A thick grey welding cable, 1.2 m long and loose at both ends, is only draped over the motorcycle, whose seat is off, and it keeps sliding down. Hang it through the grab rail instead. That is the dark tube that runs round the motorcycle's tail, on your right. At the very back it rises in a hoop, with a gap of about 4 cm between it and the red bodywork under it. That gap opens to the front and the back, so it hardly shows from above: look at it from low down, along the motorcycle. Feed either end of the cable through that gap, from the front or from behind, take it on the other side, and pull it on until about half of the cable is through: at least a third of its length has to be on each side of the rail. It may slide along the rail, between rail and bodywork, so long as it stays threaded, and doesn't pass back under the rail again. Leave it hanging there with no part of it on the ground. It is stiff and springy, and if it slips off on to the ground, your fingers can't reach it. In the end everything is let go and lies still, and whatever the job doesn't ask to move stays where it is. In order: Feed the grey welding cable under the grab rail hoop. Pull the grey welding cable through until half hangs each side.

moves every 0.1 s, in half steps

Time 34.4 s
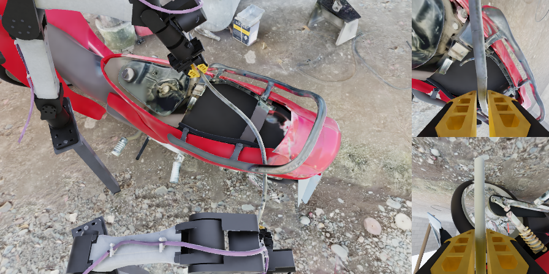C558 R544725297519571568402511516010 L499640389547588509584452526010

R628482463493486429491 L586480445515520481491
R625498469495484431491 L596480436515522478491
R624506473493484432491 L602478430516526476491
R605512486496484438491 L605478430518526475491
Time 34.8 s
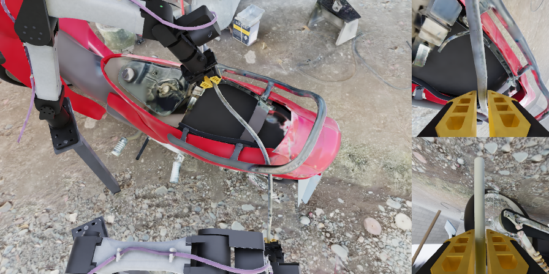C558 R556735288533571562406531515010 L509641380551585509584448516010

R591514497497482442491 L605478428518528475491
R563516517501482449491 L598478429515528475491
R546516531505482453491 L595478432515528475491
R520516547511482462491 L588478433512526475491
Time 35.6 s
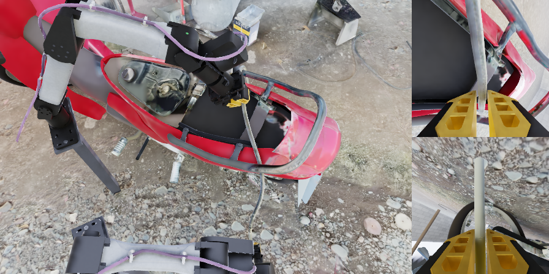C558 R546764291537570562408536514010 L527643365561579508579439495010

R504514582522484471491 L581496428512524480491
R509506577522484471491 L578496428509524480491
R514500572522484471491 L574494432509524480491
R522486567522484471491 L561492445508520482491
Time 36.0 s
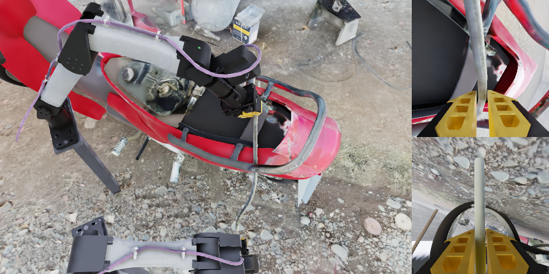C558 R536777299535568564407534515010 L536645357564576506576437485010

R528478562520484472491 L551490457506516483491
R541460552519484474491 L539488468503512486491
R548448545518484472491 L535490475502508487491
R550442538516484474491 L532492478500508489491
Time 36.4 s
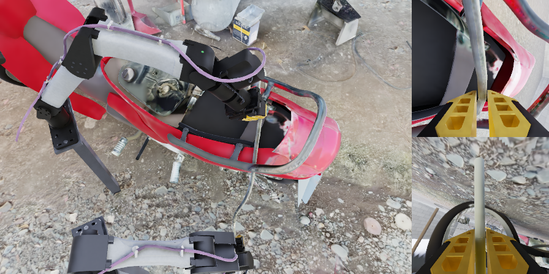C558 R534782302536566566408534516010 L539645354566575505574436481010

R549442537516484474491 L527492479500506489491
R549442537513484473491 L527492479500506489491
R549442537513484473491 L526492481500506489491
R544446535513484476491 L524492482500506489491
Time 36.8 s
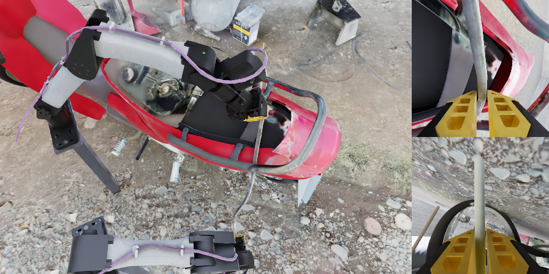C558 R535781303537565566408536516010 L540645353567574505573435480010

R539452529513484479491 L520492484499504490491
R532460522509488483491 L513492488499504493491
R524468516507492487491 L509494489
R518474510504494493491 L504496490
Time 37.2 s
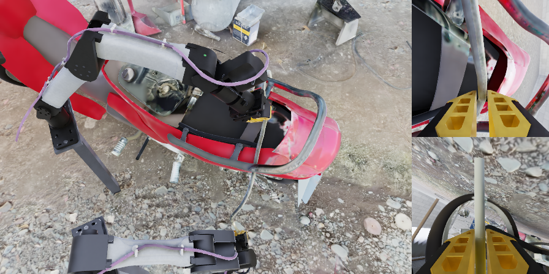C558 R537777306538559571410542513010 L542644352570572504571433478010

R517478506503496494491 L502496493
R517482503 L502498496
R514488500 L499500499
R506496500
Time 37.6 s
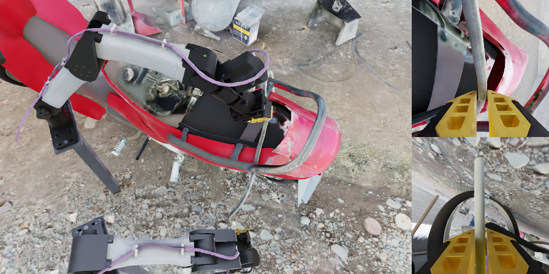C558 R540775307538557573411545512010 L543644352570571504570432478010

hold
R494504497
R494504497
R494504497
R494504497
R496504498
R497504497
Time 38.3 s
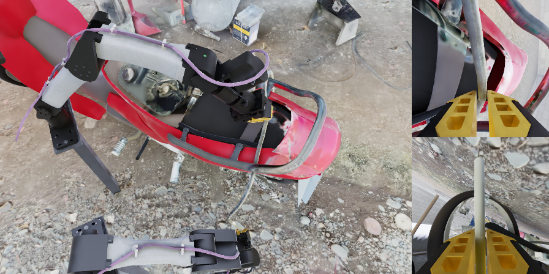C558 R540774307538557573411545512010 L543644352570571504570432478010

R499504499
R499504499
R499504499
R499504499500502503536 L499502499499500501525
R499504499500502503536 L499502499499500501525
R499504499500502503524 L497502500500500503518
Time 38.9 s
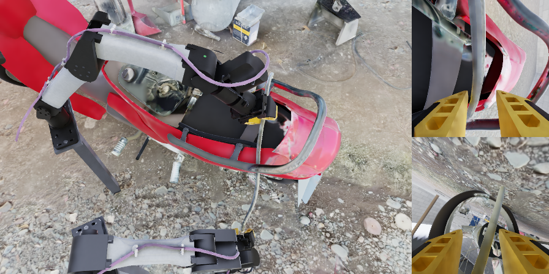C558 R540774307538557573411545512044 L543643350571570502569431478034

L494506508
L494506511503496503500
L495506513504496504500
R490492484 L480492514504496504500
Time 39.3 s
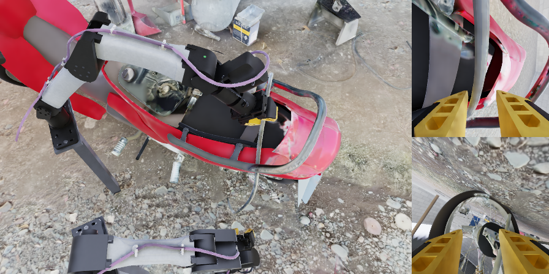C558 R540774307538557573411544512045 L543643350571570501569431478034

R482480470 L464476512504496504500
R472462447 L437450513504496504500
R472448427 L416418514
R477438409500498492500 L406372518502496496500
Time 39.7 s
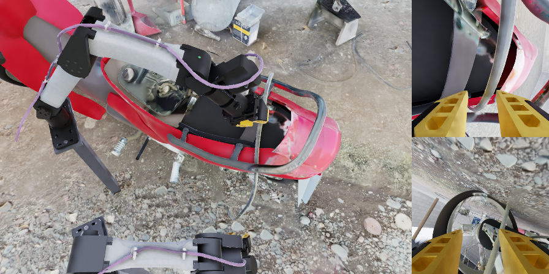C558 R535770301536559572409540513045 L537646350567574501572435478034

R477434406499496490500 L400348523503496492500
R477436409499494490500 L397360532503496494500
R471444414500492494500 L396386536504496502500
R468458431500490500500 L404424536505496509500
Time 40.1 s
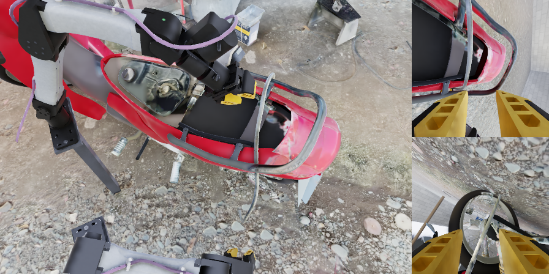C558 R536757283542557570413546515045 L525621351574568500566428479034

R460472447501490504500 L413448533505496511500
R457488478503490509500 L431476527505496511500
R456502498504492510500 L448490524505496511500
R459508509504492510500 L461496523504496510500
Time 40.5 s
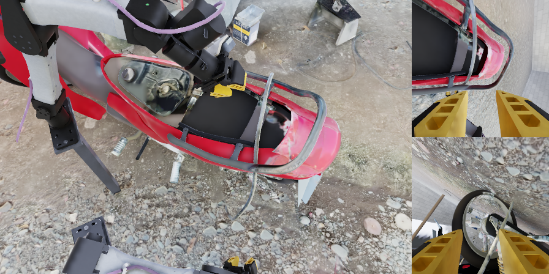C558 R536753277542557571414549513045 L520616352573569500567429479034

R463510508504494510500 L466494522505496509500
R467508506505496509500 L468492522504496507500
R470508506505496509500 L470490520506496506500
R474508505504498507500 L474488519504496504500
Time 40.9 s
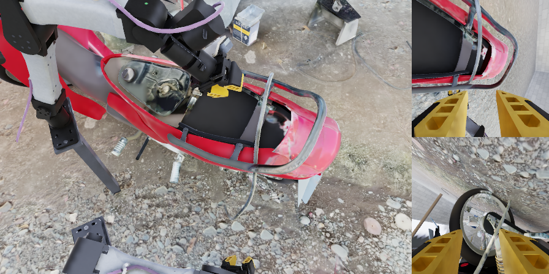C558 R533753278540557572412547511045 L517617353570571501570432479034

R480506502503500506500 L481486518
R486506500 L490492512
R493504498 L496502507
R499504499 L500508500
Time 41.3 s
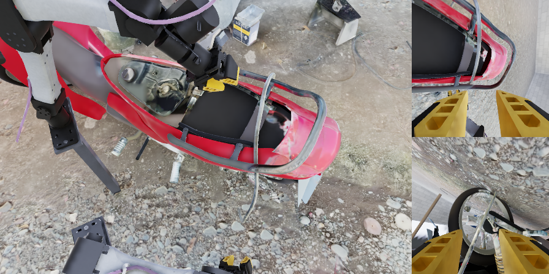C558 R532754278539557573411545512045 L515615355570571503570432479034

R497504500 L501508499
R499504501 L503502497
R499504501 L503502497
R499504501 L503502497
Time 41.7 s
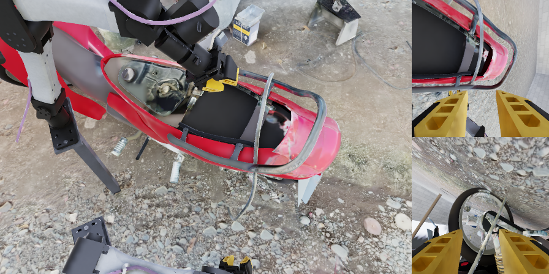C558 R532754278539557573411545512045 L515615355570572503570432479034

L503502497
R497504500 L503502497
L503502497
L503502497
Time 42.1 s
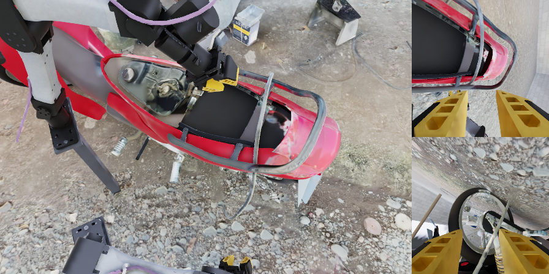C558 R532754278539557573411545512045 L515615355570572503570432479034

L503502497
L503502497
R497504500 L503502497
R497504500
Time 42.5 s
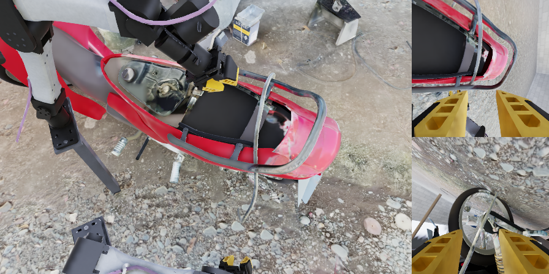C558 R532754278539557573411545512045 L515615355570572503570432479034

R497504500
R497504500
hold
hold
